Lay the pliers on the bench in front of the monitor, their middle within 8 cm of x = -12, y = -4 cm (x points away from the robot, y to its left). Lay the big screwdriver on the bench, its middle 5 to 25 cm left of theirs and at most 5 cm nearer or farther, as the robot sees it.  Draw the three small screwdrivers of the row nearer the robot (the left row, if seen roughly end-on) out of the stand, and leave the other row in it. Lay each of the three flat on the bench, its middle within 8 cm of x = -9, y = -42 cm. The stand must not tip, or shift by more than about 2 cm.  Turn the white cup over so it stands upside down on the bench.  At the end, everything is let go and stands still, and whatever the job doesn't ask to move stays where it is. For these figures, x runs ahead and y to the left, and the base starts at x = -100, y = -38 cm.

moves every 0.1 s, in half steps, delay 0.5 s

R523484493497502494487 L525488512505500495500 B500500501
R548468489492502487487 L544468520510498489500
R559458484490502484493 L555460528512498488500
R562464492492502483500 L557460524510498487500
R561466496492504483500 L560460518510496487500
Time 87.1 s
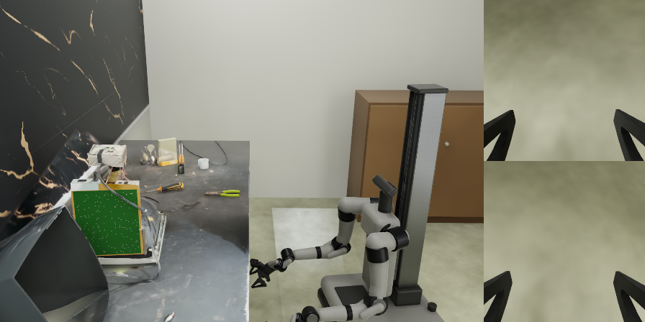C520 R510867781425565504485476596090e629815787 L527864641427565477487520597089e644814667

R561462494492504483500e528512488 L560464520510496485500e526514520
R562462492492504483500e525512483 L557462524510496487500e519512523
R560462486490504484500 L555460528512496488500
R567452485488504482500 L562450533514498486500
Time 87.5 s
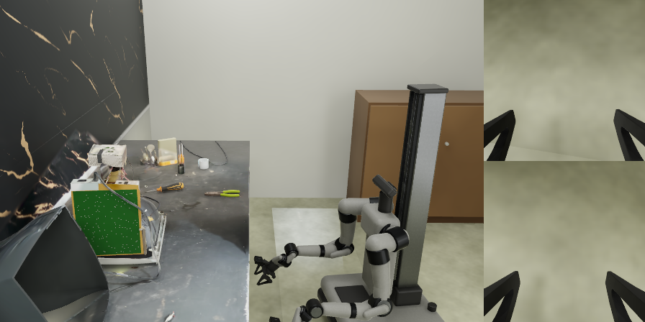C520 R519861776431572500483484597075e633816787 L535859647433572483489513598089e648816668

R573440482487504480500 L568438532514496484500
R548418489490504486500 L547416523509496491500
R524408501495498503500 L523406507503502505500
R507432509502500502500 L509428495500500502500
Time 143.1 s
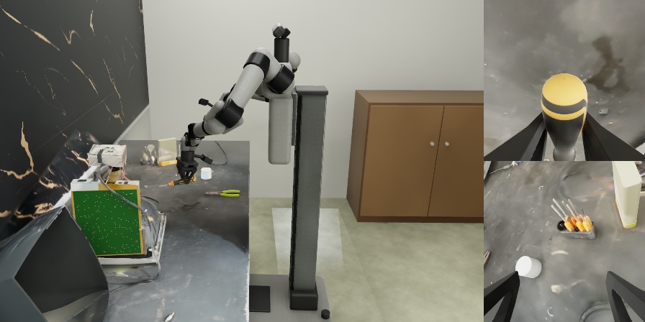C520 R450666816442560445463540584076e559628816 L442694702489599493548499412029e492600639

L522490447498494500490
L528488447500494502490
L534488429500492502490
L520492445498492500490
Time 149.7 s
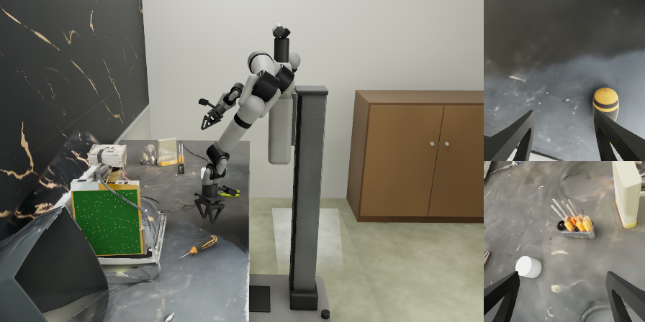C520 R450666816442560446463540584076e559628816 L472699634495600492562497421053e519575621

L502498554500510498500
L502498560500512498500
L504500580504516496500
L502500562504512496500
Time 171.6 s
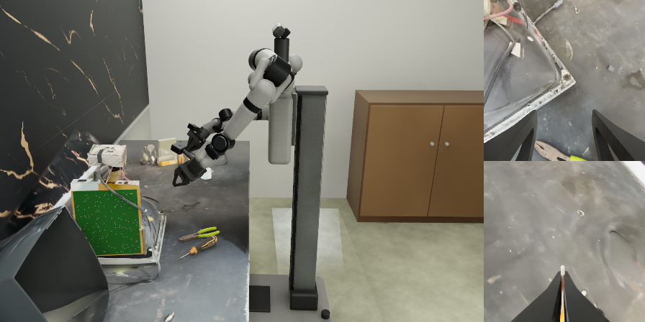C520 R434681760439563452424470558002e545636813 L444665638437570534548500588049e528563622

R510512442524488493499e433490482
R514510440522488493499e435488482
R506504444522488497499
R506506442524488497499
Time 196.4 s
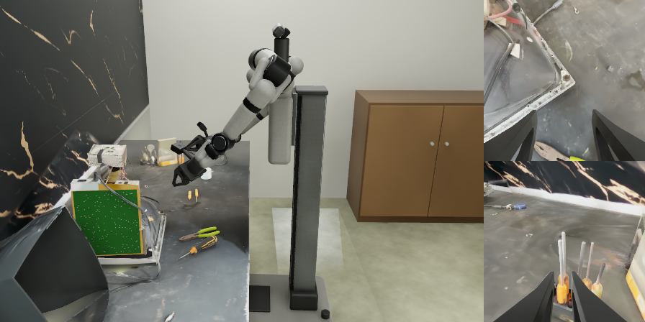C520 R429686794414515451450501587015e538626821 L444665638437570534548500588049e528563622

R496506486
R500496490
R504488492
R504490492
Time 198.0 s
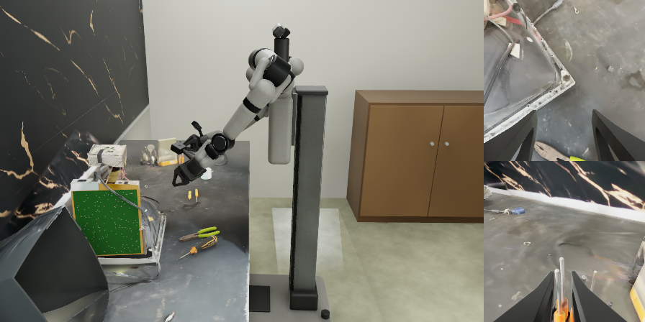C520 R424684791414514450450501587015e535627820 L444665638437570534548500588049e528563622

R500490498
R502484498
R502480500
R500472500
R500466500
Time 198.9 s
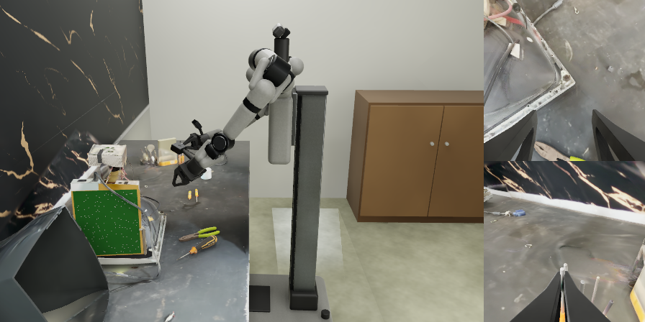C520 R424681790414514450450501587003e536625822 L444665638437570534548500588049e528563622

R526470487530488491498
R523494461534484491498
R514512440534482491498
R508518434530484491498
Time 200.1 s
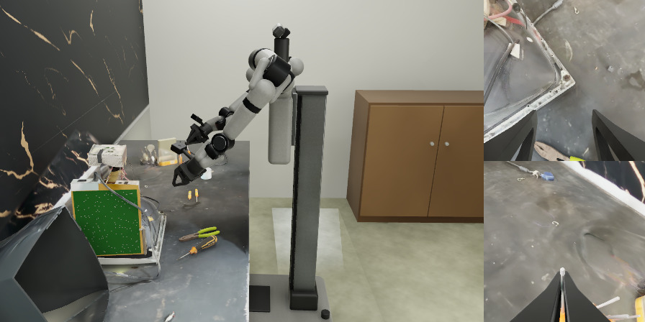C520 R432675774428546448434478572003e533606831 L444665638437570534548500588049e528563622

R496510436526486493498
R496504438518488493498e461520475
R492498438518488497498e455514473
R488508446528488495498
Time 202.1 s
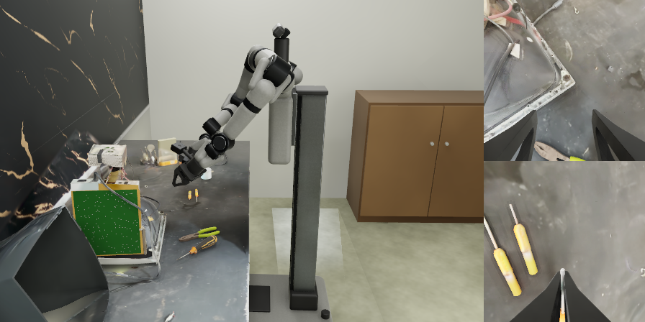C520 R437695717464592485407465511003e494625790 L444665638437570534548500588049e528563622

R499514464512492496498
R493516480508496498498
R496524492508496498498
R502524494506496496498
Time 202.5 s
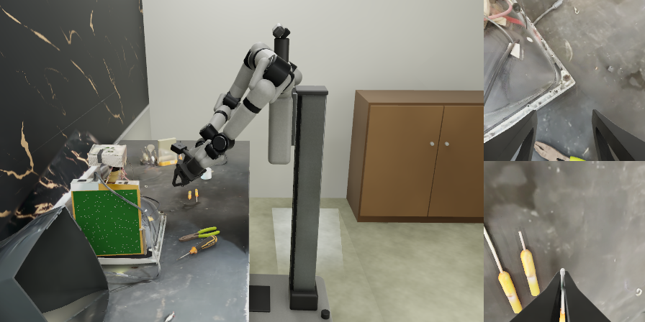C520 R437700707469595498405469498003e486622775 L444665638437570534548500588049e528563622

R504518492504496496498
R502510488
R502510492504498498498
R502512496
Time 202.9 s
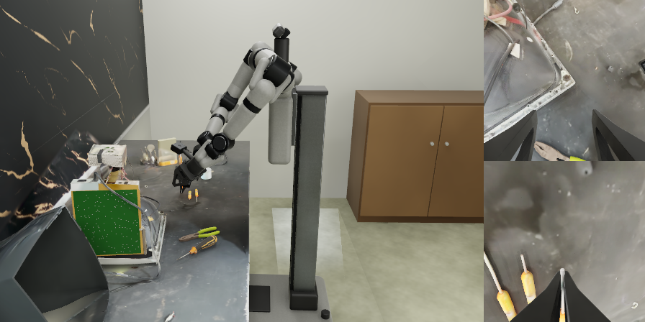C520 R436706702471595507405472491003e484620762 L444665638437570534548500588049e528563622

R502512492502496498498
R502508492
R502504496
hold
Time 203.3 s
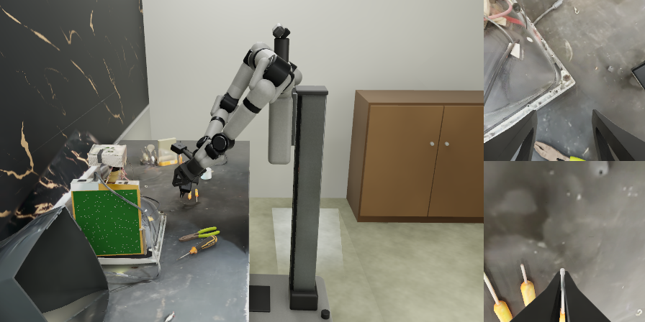C520 R436709702472596509404473489003e484621759 L444665638437570534548500588049e528563622

hold
hold
hold
hold
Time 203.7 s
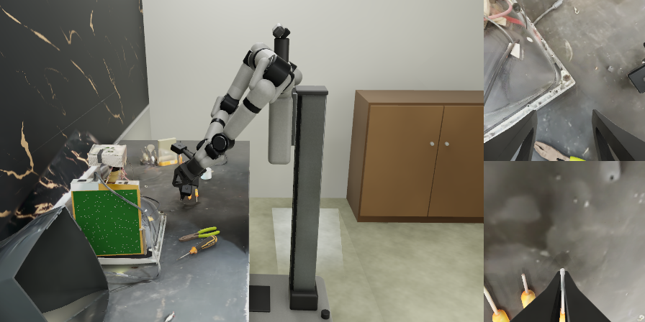C520 R436711701473596510404474487003e485621757 L444665638437570534548500588049e528563622

hold
hold
R500496500502500498514
R500496500502500498513
R500496498500500500511
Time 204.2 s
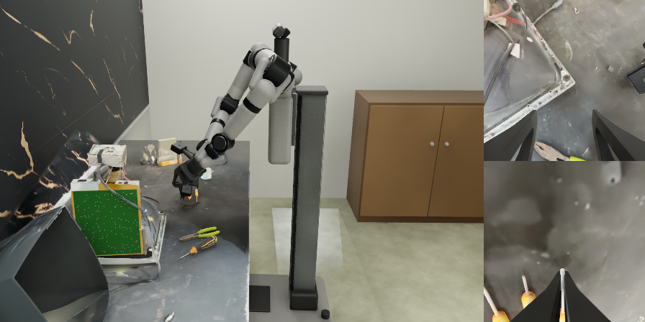C520 R436711701473596510404474487003e485621757 L444665638437570534548500588049e528563622

R498496500
R502472502
R506450500
R506430514496506502500
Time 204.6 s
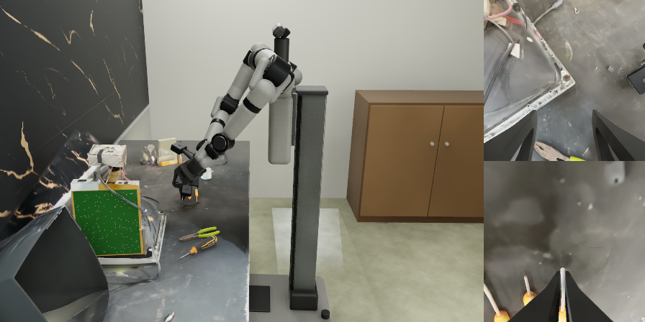C520 R437712701474596510404475487009e485621756 L444665638437570534548500588049e528563622

R507428534492512502500
R504440564484522505500
R497448580480530507500
R501456590478532505500
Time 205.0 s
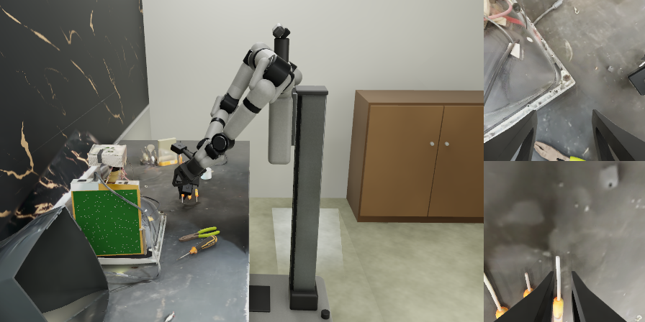C520 R437706699473596509404474486015e484620759 L444665638437570534548500588049e528563622

R513464588478530501500
R511460588476530503500
R511460588476530505500
R513464588478530503500
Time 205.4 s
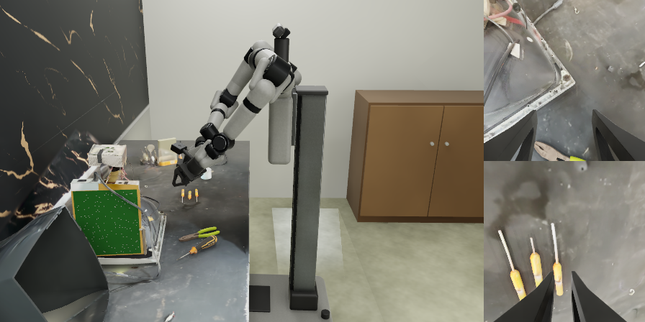C520 R438694704471596502404471497015e483618771 L444665638437570534548500588049e528563622

R515464584478530501500
R512482554488518500500
R511502524498506498500
R508508504
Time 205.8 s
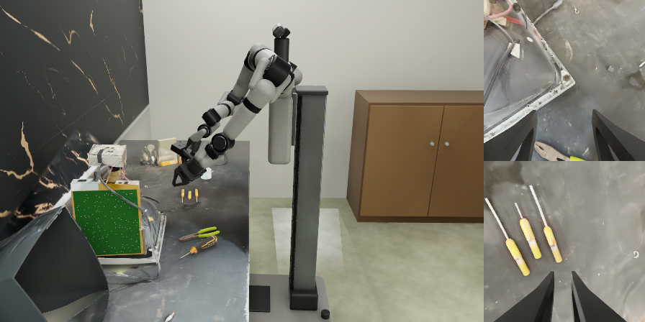C520 R438682721465593489408468525015e494624792 L444665638437570534548500588049e528563622

R504502500
R504502502
R504500502
hold
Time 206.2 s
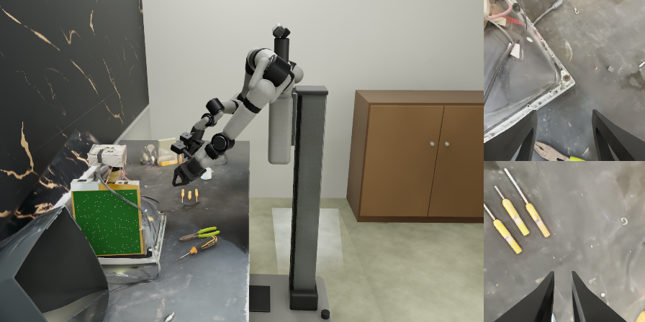C520 R440677732462591485413470539015e503627802 L444665638437570535548500588049e528563622

hold
hold
hold
hold
hold
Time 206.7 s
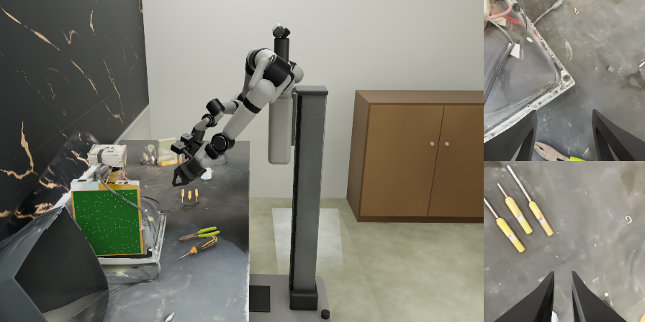C520 R440678732463591484413471539015e503627802 L444665638437570535548500588049e528563622

hold
hold
hold
hold
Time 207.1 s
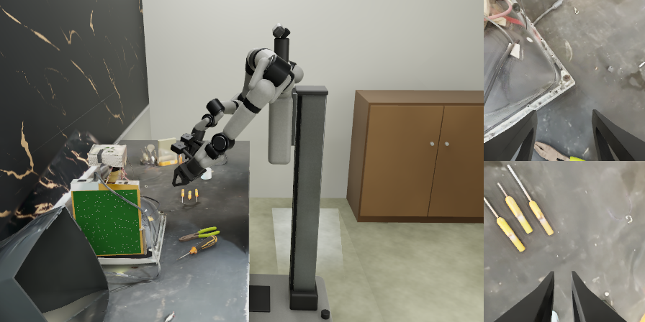C520 R440678732463592485413471539015e503627802 L444665638437570535548500588049e528563622

hold
hold
hold
hold
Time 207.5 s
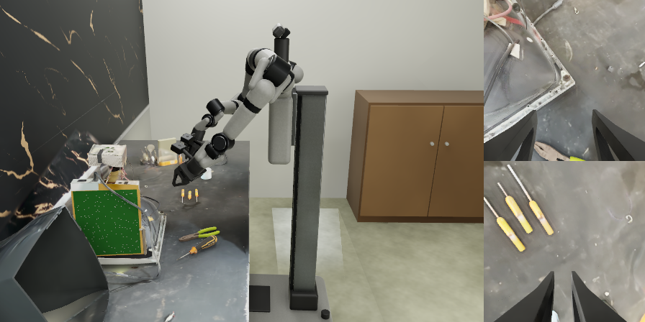C520 R440678732463592485413471539015e503627802 L444665638437570535548500588049e528563622

done
